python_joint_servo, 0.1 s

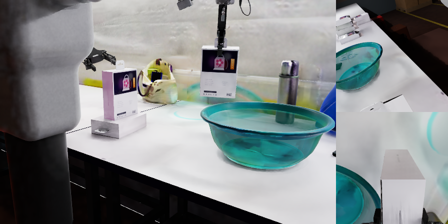R joints 122 25 -130 -64 39 0 74, 548 -167 283, 13 9 -99, 89 42 16, 50. L joints -95 70 119 -88 -66 -35 -74, 350 171 228, -17 -91 -37, -93 27 -25, 69. Camera -368 -654 333, 77 59 -25, 61 -80 0
right.servo_j([2.126, 0.441, -2.267, -1.125, 0.681, 0.003, 1.287])
right.gripper.move(0.050)
left.servo_j([-1.660, 1.215, 2.079, -1.538, -1.148, -0.612, -1.285])
left.gripper.move(0.069)

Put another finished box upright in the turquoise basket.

right.servo_j([2.151, 0.473, -2.272, -1.143, 0.655, -0.054, 1.291])
right.gripper.move(0.009)
left.servo_j([-1.690, 1.206, 2.072, -1.530, -1.070, -0.628, -1.307])
left.gripper.move(0.070)
